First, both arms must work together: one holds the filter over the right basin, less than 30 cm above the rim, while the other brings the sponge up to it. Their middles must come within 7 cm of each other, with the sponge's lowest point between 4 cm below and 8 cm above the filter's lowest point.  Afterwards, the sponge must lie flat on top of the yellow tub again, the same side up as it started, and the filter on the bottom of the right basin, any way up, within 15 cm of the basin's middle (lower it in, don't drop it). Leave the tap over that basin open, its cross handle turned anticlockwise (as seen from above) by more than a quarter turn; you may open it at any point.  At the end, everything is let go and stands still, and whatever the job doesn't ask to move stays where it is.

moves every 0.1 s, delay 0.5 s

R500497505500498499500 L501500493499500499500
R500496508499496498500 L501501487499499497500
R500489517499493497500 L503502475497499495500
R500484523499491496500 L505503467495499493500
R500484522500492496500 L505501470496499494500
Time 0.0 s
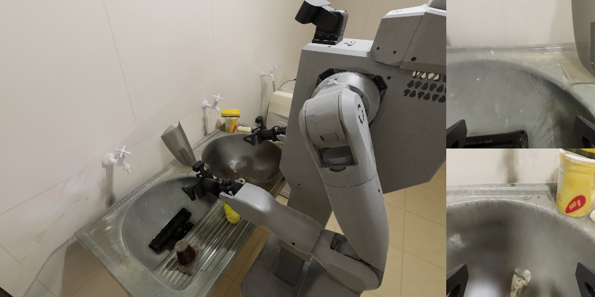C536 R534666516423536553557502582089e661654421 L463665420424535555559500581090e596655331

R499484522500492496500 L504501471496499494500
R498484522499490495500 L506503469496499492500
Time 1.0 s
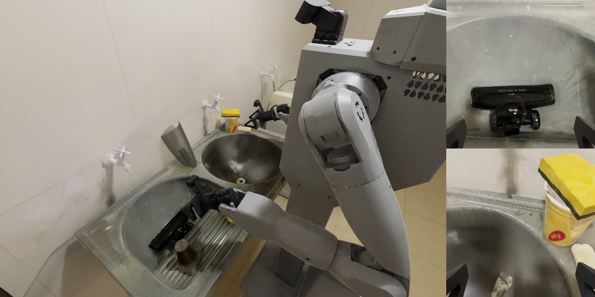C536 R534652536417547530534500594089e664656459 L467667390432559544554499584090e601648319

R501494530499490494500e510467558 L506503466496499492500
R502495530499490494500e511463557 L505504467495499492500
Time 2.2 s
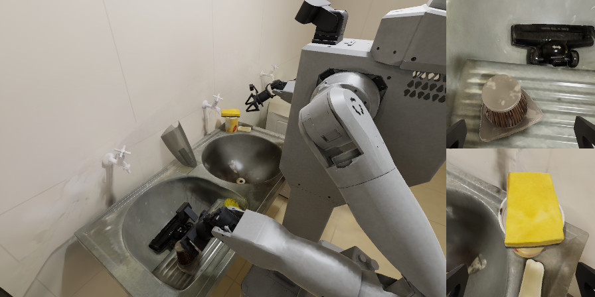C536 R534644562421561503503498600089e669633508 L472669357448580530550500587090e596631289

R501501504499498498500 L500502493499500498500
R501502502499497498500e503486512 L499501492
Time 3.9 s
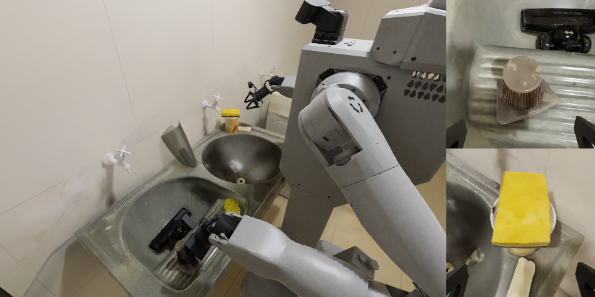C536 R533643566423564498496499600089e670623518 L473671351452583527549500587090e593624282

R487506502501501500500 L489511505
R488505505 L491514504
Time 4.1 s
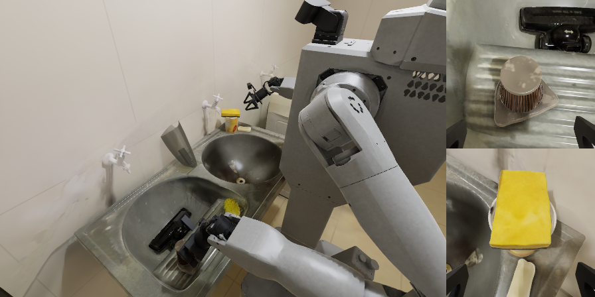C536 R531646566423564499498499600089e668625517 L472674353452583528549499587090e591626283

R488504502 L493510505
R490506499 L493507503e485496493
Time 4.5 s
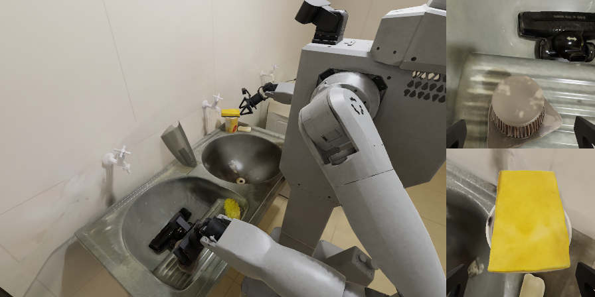C536 R524653565423564501501500600089e663628518 L466681355452583528550500587090e584628282

R494501501 L496506500
R494500505 L497508502
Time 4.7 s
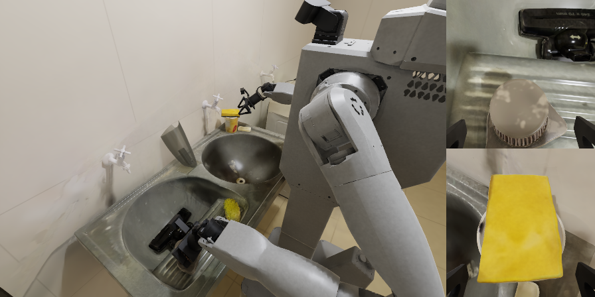C536 R522653566423564502502500600089e661628518 L465683357453583528550499587090e582628282

R495500503 L497505502e488494493
R497501500500500501495 L496501501500499501495e487491490
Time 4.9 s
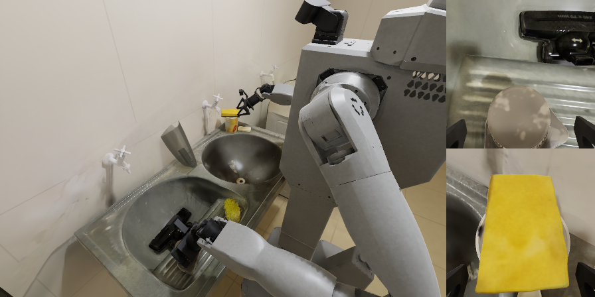C536 R520655565423564502503500600089e660629518 L464684358452583529549498587090e579628281

R499501500500500501495e502494504 L498500500499500500495
R499502499500500500490e503494505 L501501498498500500490
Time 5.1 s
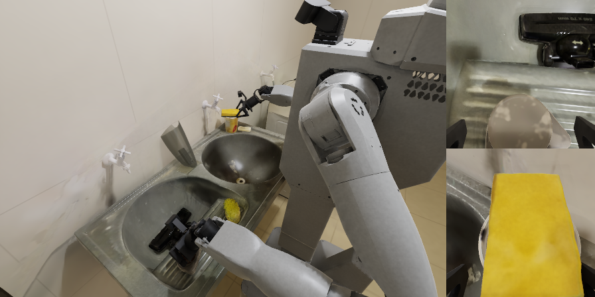C536 R519656565423564501502501600089e659628519 L463685357452583528550500587090e577627280

R501501500500499499490 L502502499500500500490
R501497504501500500490 L502502500500500500490
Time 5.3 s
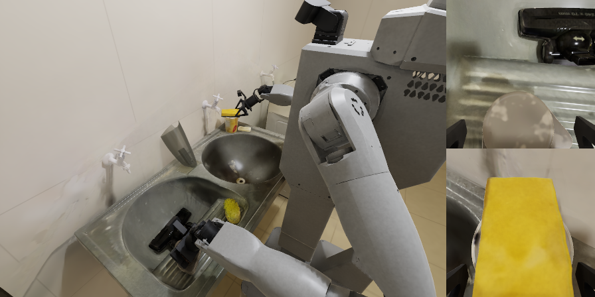C536 R518655566423564502503500600089e658628520 L463687358452583528549499587090e575627279

R500498502500500500490 L502501499500500500490
R500501498500500500490 L501501500500500499490
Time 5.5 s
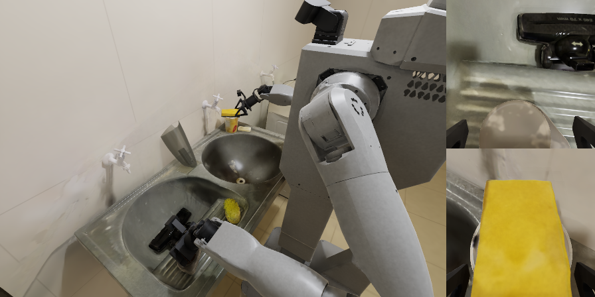C536 R517656566422563503503500600084e658628520 L461686358451583528549500587084e573626278

R500501498500500500490 L501501500500500500490
R500501498500500500490 L500500500500500500490
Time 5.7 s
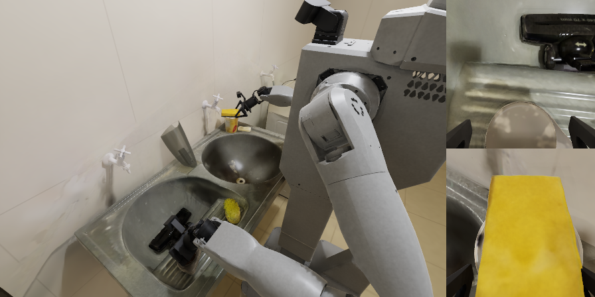C536 R517657565423564502503500600075e659627520 L461686358451583528549500587075e573625277

R500501499500500500490 L500500500500500500490
R500501500500500500490 L500500500500500500490
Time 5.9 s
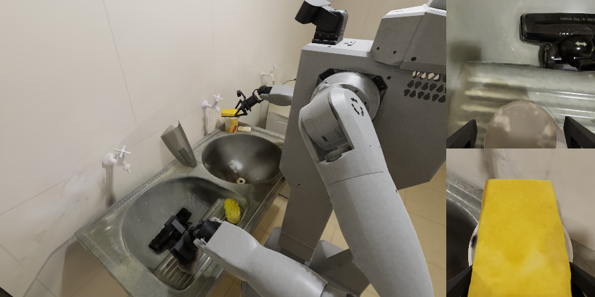C536 R518656566423563503503500600068e659627521 L462686358451583528549500587068e573625277

R500501500500500500495 L500500500500500500490
R500501499500500500495 L500500500500500500495
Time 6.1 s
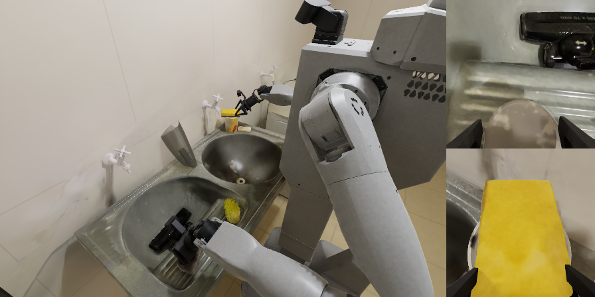C536 R518656566423563503503500600061e659627521 L462687358451583527549500587060e573625277

R501496499500500500495 L500492501500500500495
R502491500500500500505 L500485501500500500495
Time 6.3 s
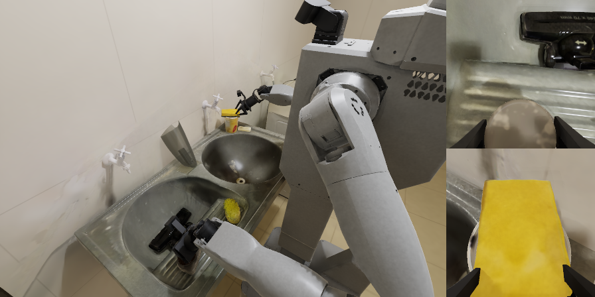C536 R518656566423563503503500600060e659627521 L462687358451583527549500587051e573625277

R505484497498500500500 L504476509501502500505
R508480495496500500500 L507470517501503501500e491490491
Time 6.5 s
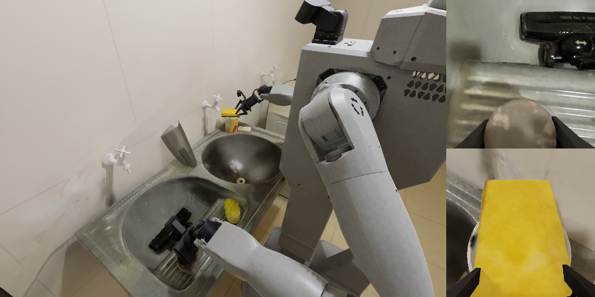C536 R518656566423563503503500600060e659627521 L462687358451583527549500587050e573625277

R507485496496499500500e510485508 L508477516501503501500e488487489
R508492492494499500500e511485508 L509482520500505501500
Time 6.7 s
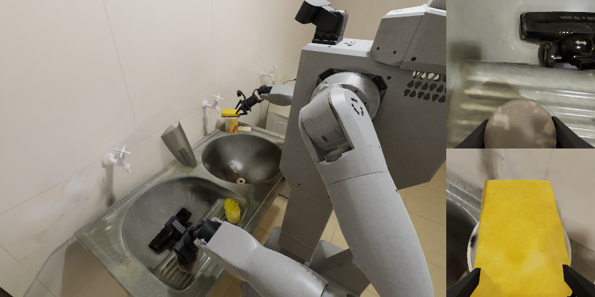C536 R517656566423563502503500600060e659627521 L462686358452583527549500587050e573625277

R511494490493499499500 L511485526500506501500
R512494488492500499500 L515484533501507501500e483494494
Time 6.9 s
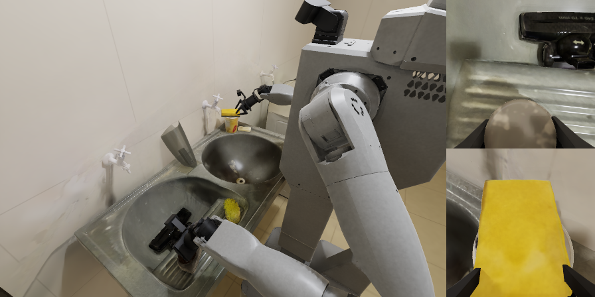C536 R518653565423563502503501600060e660626521 L462682359452583528550500587050e573625277

R507497491495500499500 L508487523502504501500e481489491
R508499489493499500500e511487504 L506486520501505502500
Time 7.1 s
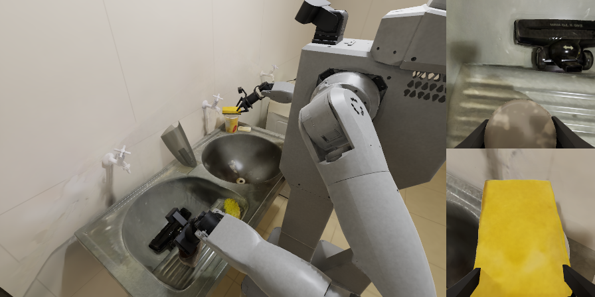C536 R519649564422563499503505600060e661624522 L465677363452583530551498586050e572623276

R510498486491499500500e514483506 L507484523500505503500
R514497487491499499500 L515484533501507501500
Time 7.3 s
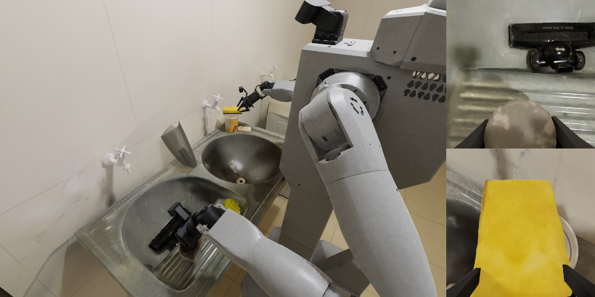C536 R521648562423563496502509600060e663622523 L467675366453583530554500584050e570622275

R509499494495500499500 L509487525502505501500e472489492
R508500490493499500500 L505486522502504502500e466484490
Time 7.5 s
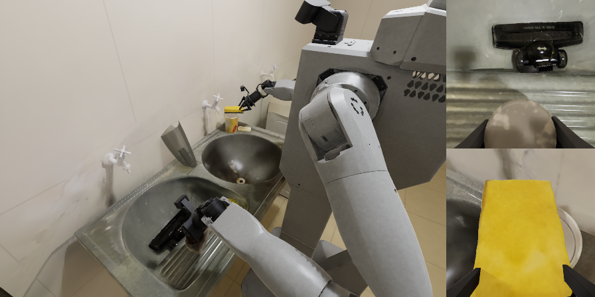C536 R523648560423564494503513599060e665621523 L470672373455582535557497582050e567621274

R510499485490499500500e513482505 L508485525500506503500e462485492
R512499482489499500500e516476507 L516485533501508501500
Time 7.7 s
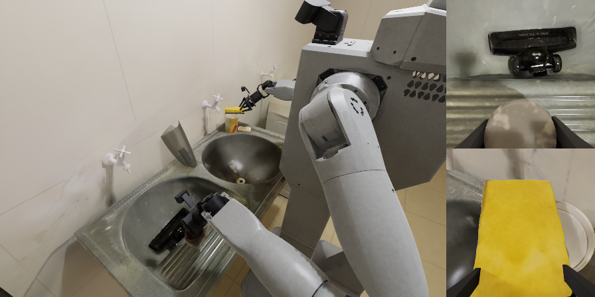C536 R525647556423563487501522598060e667619523 L471670375454582534559500581050e564621273

R510499493496499499500 L508487524502504501500
R507498494496500500500 L504489522501503503500e467492500
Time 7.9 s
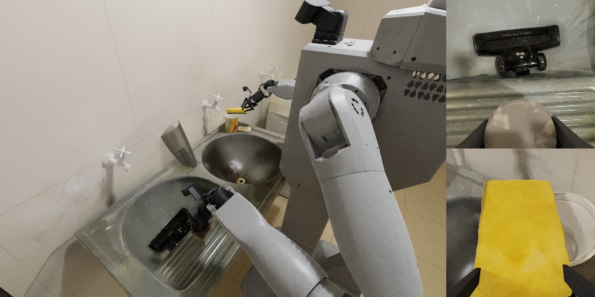C536 R527647556423563486502524597060e669617524 L475668383456581539562496578050e561620273

R506499488491500500500e508485504 L509493528501505502500e457489500
R508500483489499500500e509481506 L518494538501509501500e451492505
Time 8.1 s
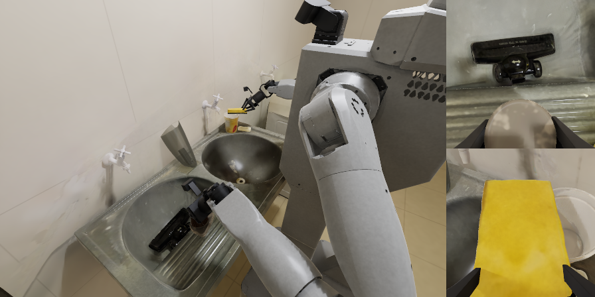C536 R528646552423560480501533594060e671614524 L476667385456581538565499576050e555618272

R508503492495499499500 L504488525501506503500
R503500494495500500500 L499489523502504504500
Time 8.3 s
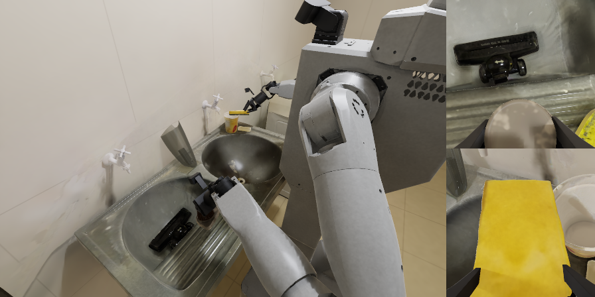C536 R531647550425561476501537593060e673611525 L479664392458580542568497573050e551618272

R500502487491500500500e501491505 L509496528502505502500e475507513
R500504483489499500500e500490506 L518498537502507500500e472511518
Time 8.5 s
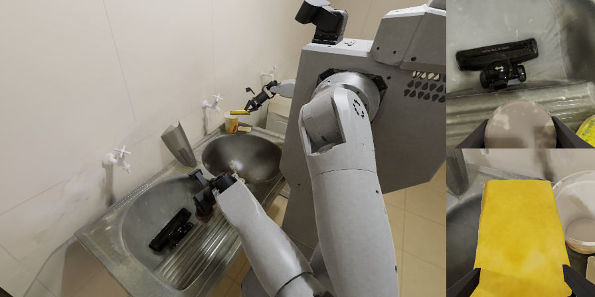C536 R531645547423558473500543590060e675609526 L482665395459581543569496573050e545617272

R501503492494499500500 L503492524502504503500
R497498495495500501500 L500490527502504505500
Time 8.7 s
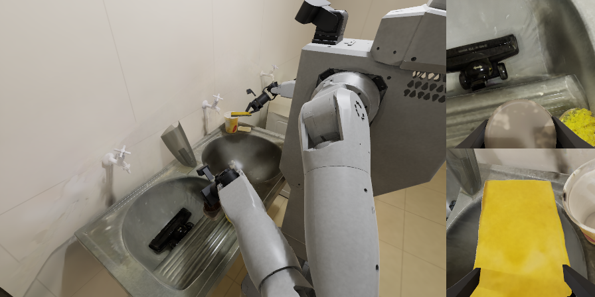C536 R534648545425559470501547588060e676606526 L484662402460580546573497568050e538617273

R496500489492499501500e496498503 L509496532502506503500e482517522
R496504484489499501500e496499503 L517498538502507500500e482520526
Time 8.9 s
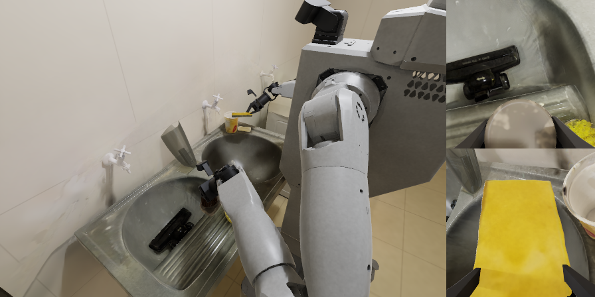C536 R533648542424556466500553585060e677605527 L488664407462580547575496566050e534618276

R497503490493499501500 L504493526502504502500
R496497495494500502500 L501492527502504503500
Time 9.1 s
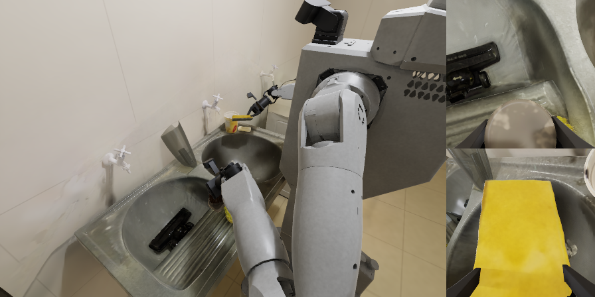C536 R534651539426555462501557582060e677604528 L489663412463578550577496564050e531620278

R495499489491500502500e496502502 L509496532502505502500e486517525
R495505483489499501500e495503502 L517499537502507500500e485519529
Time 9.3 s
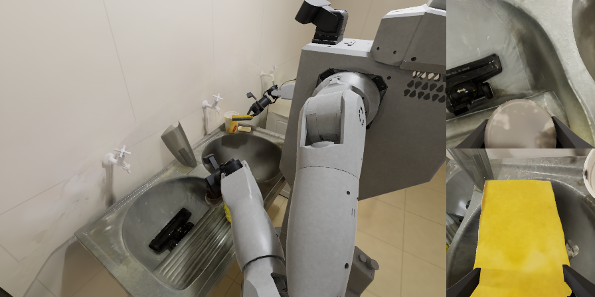C536 R533650537425553459500561579060e676604528 L492663417464578551579497561050e528623282

R497503490494499500500 L505494526502504502500
R495498494494500501500 L500491526503503504500
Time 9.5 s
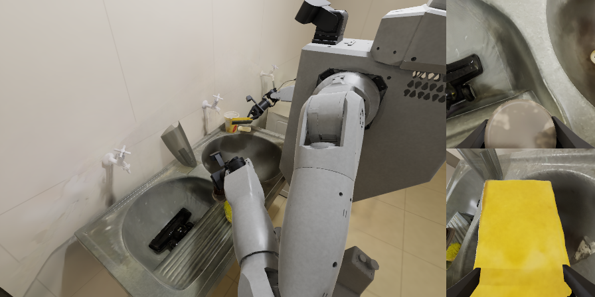C536 R534653534426551455500566575060e676604528 L494663422466577553582497557050e526627286

R494498490491500502500 L508495530502504503500e487513525
R495505484489499501500e494506500 L518500536502507500500e485515531
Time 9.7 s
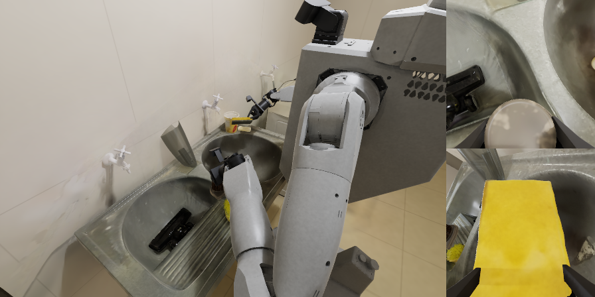C536 R533652532426548453500570571060e675605528 L496663427467577555584497555050e524630290

R497505487492499501500e495499503 L507494527502505501500
R496501491493500501500 L501490527503503503500
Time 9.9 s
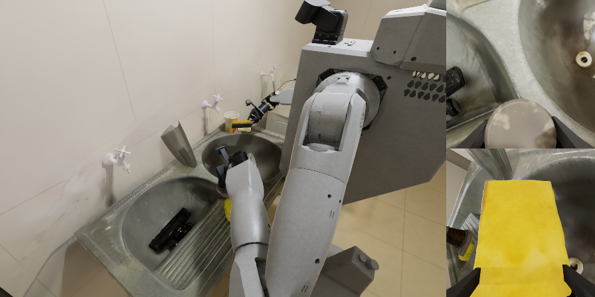C536 R533656528427546449500574567060e674605528 L499662433470576557586496551050e522633294

R493495495492500502500 L508496530502504502500e486510527
R494501488490499502500 L517500535501507501500e483510532
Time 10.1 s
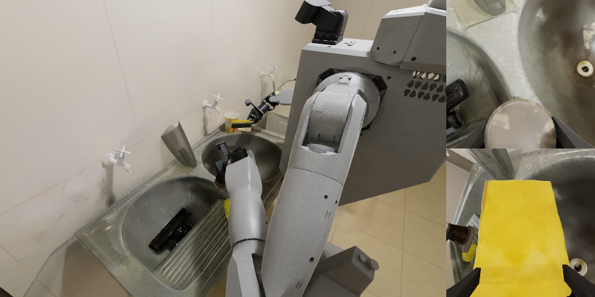C536 R532654528426543448500577564060e674606528 L501663437469575558587498549050e520636299

R496502488493500501500e495502502 L508495527502505501500
R497503486492500501500e495500503 L501490527503503503500
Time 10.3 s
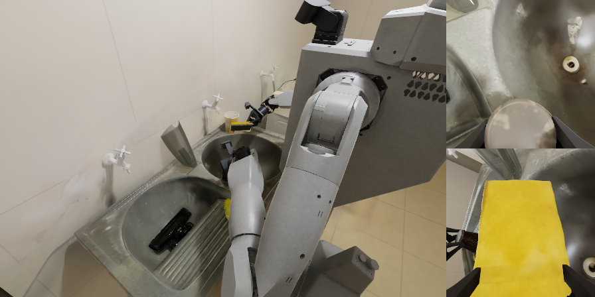C536 R532659522428540443500582557060e673607528 L504663444473575561589496545050e519638303

R497503489492499501500 L508495530503505502500
R493498491490500502500 L517500535502507500500e484506533
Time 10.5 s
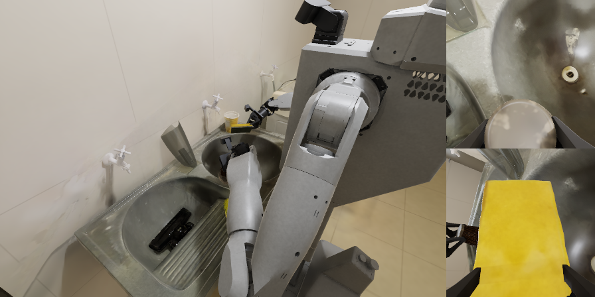C536 R531657523427537442500584554060e672608528 L505663448472574561590498543050e517640308

R494500491493500501500 L512497526502504500500e481500525
R497502485492499501500e495502501 L505492527502503502500
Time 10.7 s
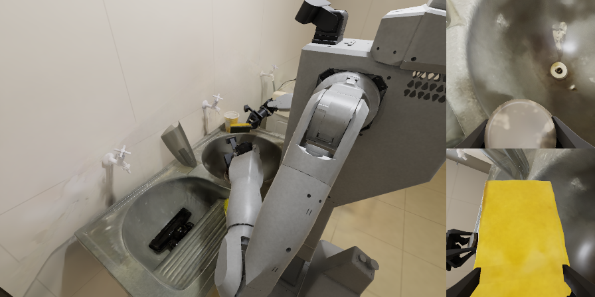C536 R530659519427532440500588548060e671609528 L509663455476574563592497538050e514642313

R498503482490499501500e495501502 L504493531502504503500
R496502483490500501500 L513497537502506502500e486503536
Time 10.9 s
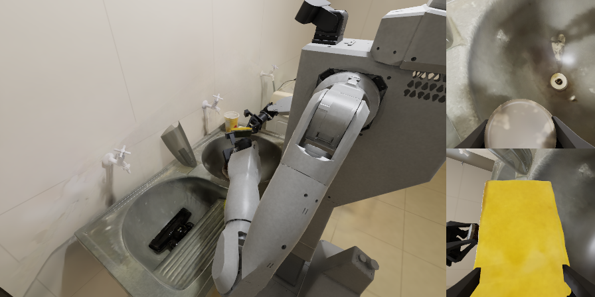C536 R531661517428530438500590544060e670610528 L509662459476572565593499536050e513644318

R494495495494501502500 L513497526502505500500e483497525
R496496490495500502500 L506494523502504501500
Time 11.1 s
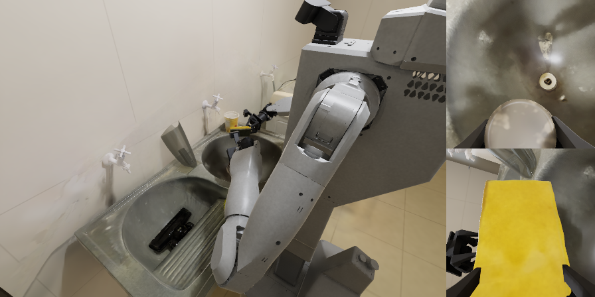C536 R530661516427527437500592539060e670612527 L515664465481573566595496531050e511644323

R498497486495499502500e497499502 L500494522502503502500
R498498486494499501500e497498503 L505497522501503501500
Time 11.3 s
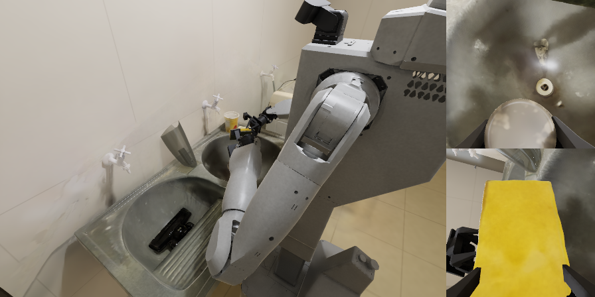C536 R531664509429523433501595532060e669612527 L514663470479571567595500530050e508645328

R498498489496500501500 L511497519501504500500e485494520
R496493496497501502500 L509497515502503500500e481490517
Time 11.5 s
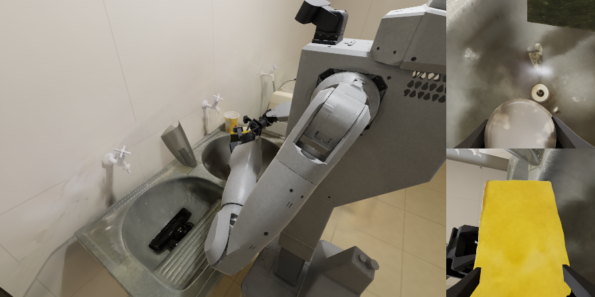C536 R530664509428520433501596528060e668613527 L520663476485571568597497524050e506645334

R497495496 L501495513502502501500
R499497495498500501500e497496504 L493494511
